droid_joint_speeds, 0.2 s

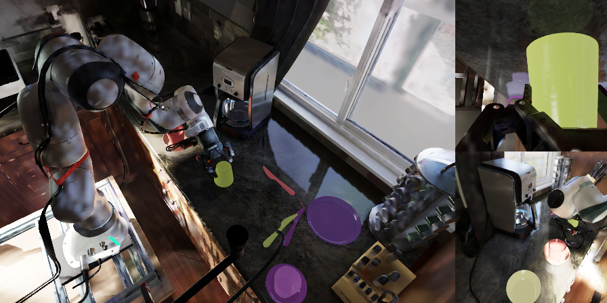R joints -11 10 24 -138 -62 112 146, 450 -89 70, -1 -79 -61, 100 0 0, 66. Camera 107 -614 915, 37 54 -76, 82 -57 0

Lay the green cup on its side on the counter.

[-0.15, -0.40, -0.12, -0.18, 0.52, 0.67, -0.64, 0.71]
